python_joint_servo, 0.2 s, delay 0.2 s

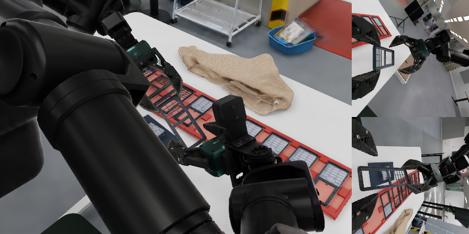R joints 29 -70 7 -116 -36 -12 37, 309 -151 141, 26 89 -37, 96 -27 3, 82. L joints -76 42 -111 -93 31 -30 -29, 334 -78 166, -22 -90 -37, -82 38 -43, 54. Camera -182 -559 763, 55 49 -67, 67 -75 0
right.servo_j([0.505, -1.225, 0.129, -2.029, -0.628, -0.209, 0.648])
right.gripper.move(0.082)
left.servo_j([-1.332, 0.728, -1.932, -1.621, 0.545, -0.529, -0.504])
left.gripper.move(0.054)

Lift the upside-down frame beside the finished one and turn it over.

left.servo_j([-1.332, 0.771, -1.890, -1.753, 0.927, -0.185, -0.631])
left.gripper.move(0.040)
